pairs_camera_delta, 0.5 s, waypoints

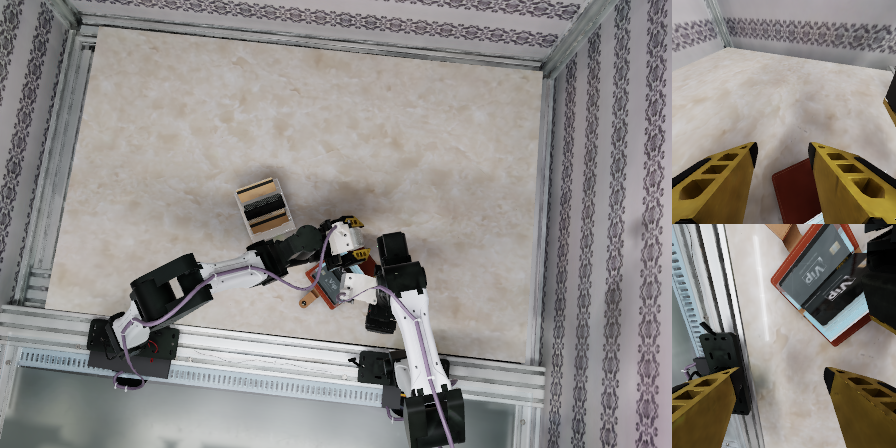R 92 167 1345, -18 29 94, 16 -93 32, 80. L 57 33 1396, 88 -17 45, 27 95 -17, 50. Camera 1451, 0 -18 -98

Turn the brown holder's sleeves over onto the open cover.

R: position x=+0 y=+0 z=+0 rotation rx=-0.2 ry=-0.1 rz=+0.3 | L: position x=+4 y=+0 z=+11 rotation rx=-0.4 ry=-2.0 rz=+0.8 grip=+1
